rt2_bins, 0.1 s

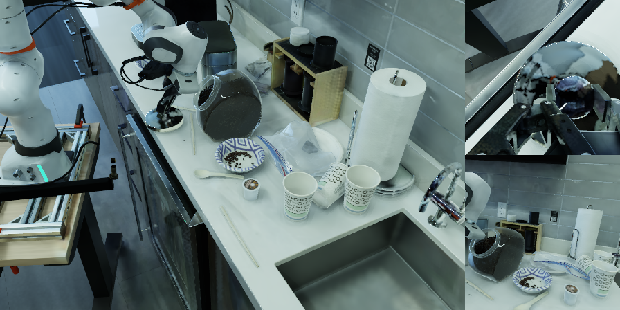R 358 163 42, -37 16 -92, 39 92 0, 43. Camera 506 -1091 921, 5 76 -65, 100 -6 0

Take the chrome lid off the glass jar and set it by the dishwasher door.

0 128 128 128 128 128 128 247
